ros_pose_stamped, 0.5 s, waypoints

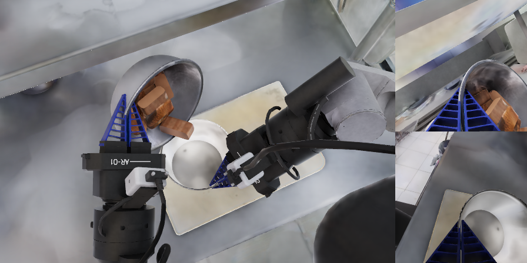R 271 20 87, -5 77 -64, 96 21 17, 4. L 406 114 263, 88 -39 29, -21 -84 -49, 7. Camera 149 104 777, 31 -13 -94, -38 -93 0
right_pose: {position: {x: 0.2705, y: 0.0202, z: 0.0867}, orientation: {x: -0.538, y: -0.728, z: -0.324, w: 0.277}}
right_gripper: {position: 0.0040}
left_pose: {position: {x: 0.4064, y: 0.1139, z: 0.2627}, orientation: {x: -0.531, y: 0.274, z: -0.801, w: 0.050}}
left_gripper: {position: 0.0072}

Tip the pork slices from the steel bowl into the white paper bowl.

right_pose: {position: {x: 0.2705, y: 0.0201, z: 0.0867}, orientation: {x: -0.538, y: -0.727, z: -0.324, w: 0.277}}
right_gripper: {position: 0.0016}
left_pose: {position: {x: 0.3803, y: 0.1025, z: 0.2631}, orientation: {x: -0.463, y: 0.297, z: -0.830, w: 0.094}}
left_gripper: {position: 0.0000}
